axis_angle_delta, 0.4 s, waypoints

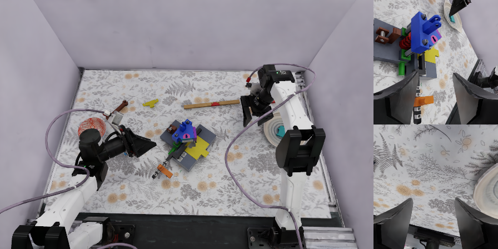R 430 -245 94, 2 19 -98, 18 -97 -18, 60. L 298 153 183, 57 -80 -19, -49 -51 71, 51. Camera -5 10 909, 46 2 -89, 2 -100 0

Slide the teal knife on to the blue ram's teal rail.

right position: -0.9 -4.4 -0.8; rotation: -0.35 0.10 0.93 23.6; gripper: 5.9
left position: 0.2 0.1 0.4; rotation: -0.57 -0.75 -0.33 0.5; gripper: 5.1
